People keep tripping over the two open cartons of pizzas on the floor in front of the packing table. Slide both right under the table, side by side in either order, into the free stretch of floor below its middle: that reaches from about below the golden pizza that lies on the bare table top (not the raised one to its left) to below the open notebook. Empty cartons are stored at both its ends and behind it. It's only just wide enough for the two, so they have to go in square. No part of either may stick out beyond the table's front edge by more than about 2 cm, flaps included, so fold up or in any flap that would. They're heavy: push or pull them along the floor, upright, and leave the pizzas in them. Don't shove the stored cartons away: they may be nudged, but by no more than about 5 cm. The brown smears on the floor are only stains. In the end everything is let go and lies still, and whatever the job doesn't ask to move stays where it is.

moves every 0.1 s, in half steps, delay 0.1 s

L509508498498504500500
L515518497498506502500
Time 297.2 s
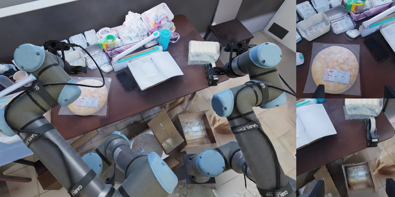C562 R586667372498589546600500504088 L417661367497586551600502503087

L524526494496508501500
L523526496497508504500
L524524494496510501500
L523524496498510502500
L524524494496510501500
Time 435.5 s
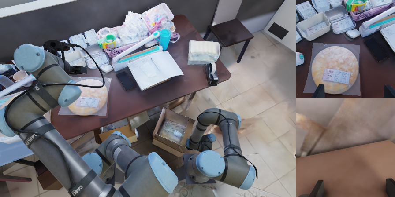C562 R595932351447585499463476410088 L417660367497586551600501504087

R480504500498502502500
R480502498496504501500
R480498496495504503500
R470500498493506503500
R478498496497504504500
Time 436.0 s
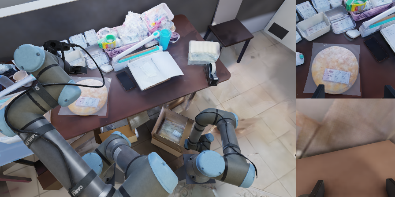C562 R591932351446584498461474412088 L417660367497586551600501504087

R476500495496506501500
R476500495496506501500
R476500495496506501500
R478498496495504503500
R480498496497504504500
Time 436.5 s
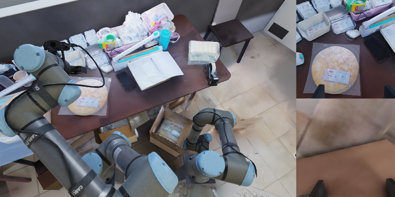C562 R587932351445584498458471414088 L417660367497586551600501504087

R478498496495504503500
R480498498
R478498498495504503500
R480498498498504502500
R478498498497506504500
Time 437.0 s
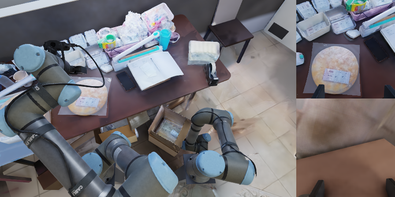C562 R583931351444583498456468417088 L417660367497586551600501504087

R480498498498504502500
R480498498495504503500
R480498500498504502500
R480496498498506502500
R480496500
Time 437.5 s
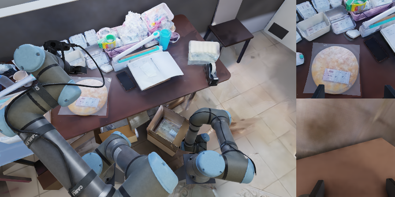C562 R579931351443582498453465419088 L417660367497586551600501504087

R480498498498504502500
R480498500498504502500
R480498500498504502500
R479498502498504502500
R480498500498504502500
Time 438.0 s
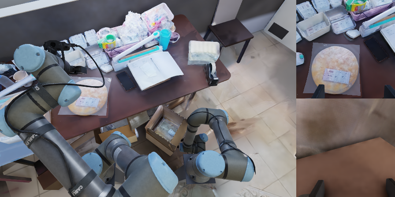C562 R575930351442582499450463421088 L417660367497586551600501504087

R480498500498504502500
R480498500500504502500
R480498500500504502500
R480498500500504502500
R481498502500504500500
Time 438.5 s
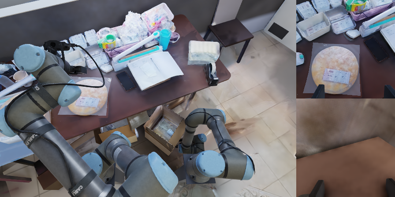C562 R571929351441581499448462424088 L417660367497586551600501504087

R481498502500504500500
R481498504500504500500
R481498502500504500500
R481498504502506500500
R481498504
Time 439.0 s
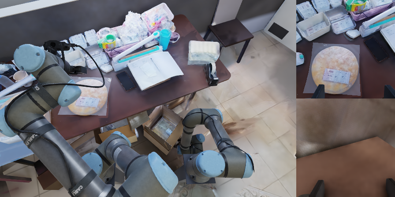C562 R567929352442581501445462426088 L417660367497586551600501504087

R481498504502504500500
R481498504500504500500
R481498504
R481498504502504498500
R481498504502504498500
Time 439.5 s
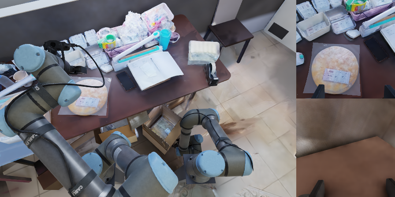C562 R564928352442581503443462427088 L417660367497586551600501504087

R481498504504504499500
R481498504502504500500
R482498507502504498500
R480498506502504498500
R482498507502504498500
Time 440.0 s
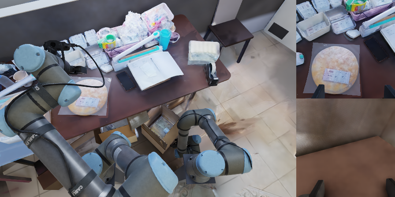C562 R560928353443582507440464429088 L417660367497586551600501504087

R481498504502504498500
R480498506502504498500
R480498506504504499500
R482498507504504499500
R482498507
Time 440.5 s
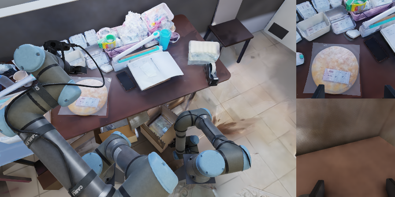C562 R556927354444582510437466430088 L417660367497586551600501504087

R489498506
R489498504502502498500
R489496506
R487496506502504498500
R489498504
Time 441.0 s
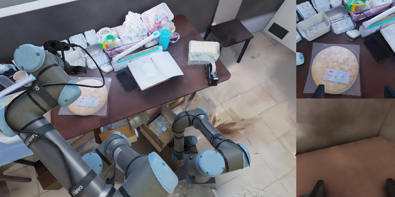C562 R553927355446583512435468431088 L417660367497586551600501504087

R489498506
R491498504502502498500
R491498504
R491496504
R493498503
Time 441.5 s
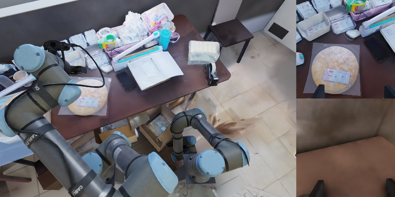C562 R552926356447583514434469432088 L417660367497586551600501504087

R493498503502502500500
R493498505
R493498505
R493498505
R493498505
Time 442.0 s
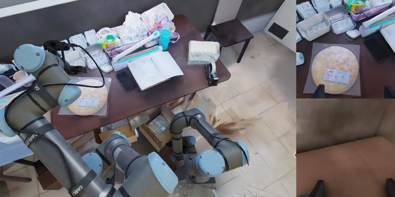C562 R551926356447583515433469433088 L417660367497586551600501504087

R493498505502502500500
R493496505
R491496504
R493498505502502498500
R493498505
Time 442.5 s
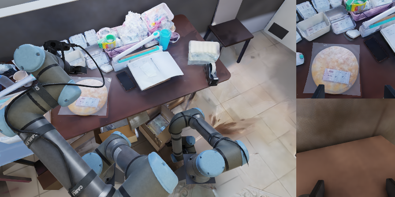C562 R550926357447583516432470433088 L417660367497586551600501504087

R495498505
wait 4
R500500500
hold
R502500498
hold
hold
hold
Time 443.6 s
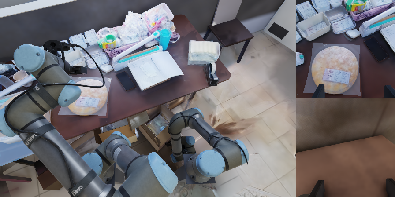C562 R549925357448584517432471433088 L417660367497586551600501504087

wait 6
R495500503
R489500506498502500500
R484500509500504500500
R482498509
R481496513502504500500
R481496513
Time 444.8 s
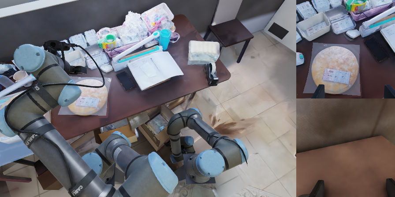C562 R547926357448584517430470435088 L417660367497586551600501504087

R481494515502504498500
R480494517502504498500
R480492518
R480492517502504500500
R478490520
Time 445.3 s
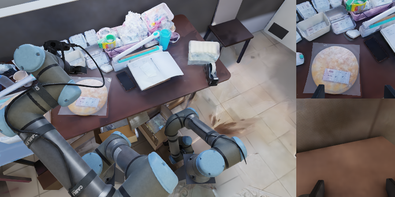C562 R545925358450584519428471437088 L417660367497586551600501504087

R467492524502506500500
R478494520
R468492526504506501500
R477494522
R475494522504504501500
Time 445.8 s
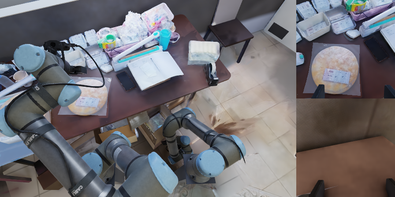C562 R541925361451584521426472439088 L417660367497586551600501504087

R478496516
R477494516502504500500
R476492520
R468490526502506500500
R462492529502506498500
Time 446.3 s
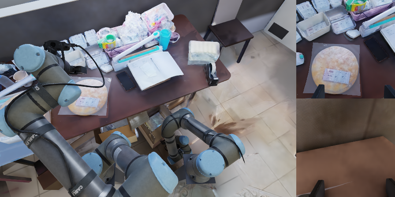C562 R538925362451584523425473440088 L417660367497586551600501504087

R475492522504504501500
R476492520504504501500
R475490522
R476492518502504500500
R476492520502504500500
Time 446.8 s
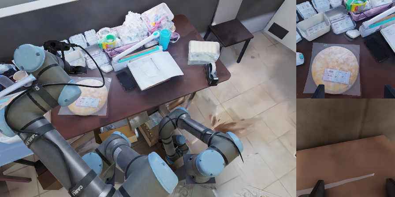C562 R533924365453584525422474443088 L417660367497586551600501504087

R475492522502506500500
R475490522
R475490524502504500500
R475492524502504500500
R475494522
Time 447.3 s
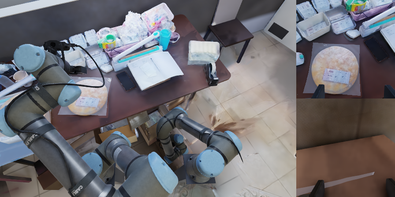C562 R530923368454585527420474445088 L417660367497586551600501504087

R475494522502504502500
R473492523502504502500
R473490525502506502500
R473490523
R475490524502506502500
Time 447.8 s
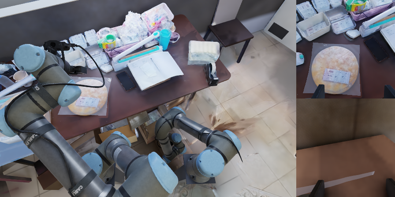C562 R526923371455584528419474448088 L417660367497586551600501504087

R475492524
R473492525501506504500
R475492524
R473490523499504504500
R475490524499504504500
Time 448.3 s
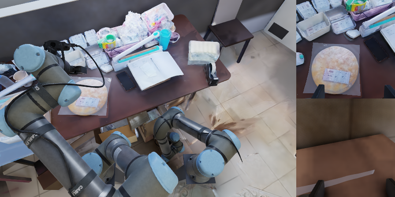C562 R522922374455584530417472451088 L417660367497586551600501504087

R473490525499504504500
R473492525501504504500
R475492524501504504500
R473492523501506504500
R475492524499504504500
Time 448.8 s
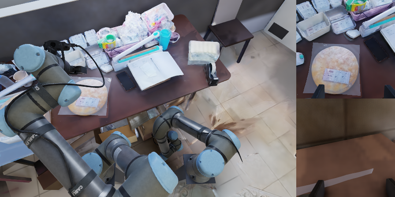C562 R518922377454583530416470454088 L417660367497586551600501504087

R475492526499504504500
R477490526499504506500
R477488524499504506500
R469492533499506506500
R482496519499504504500
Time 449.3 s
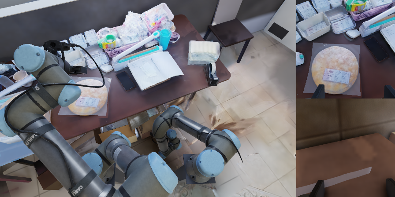C562 R515921379452583530416468457088 L417660367497586551600501504087

R471494533499504506500
R484494517499502504500
R479496524
R484494517499504504500
R474494529499504506500
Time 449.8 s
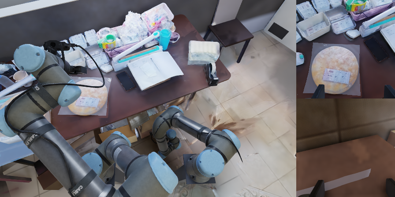C562 R513922382451582530416466458088 L417660367497586551600501504087

R487492516
R489494514502502502500
R489494514
R489492516
R489494512500502502500
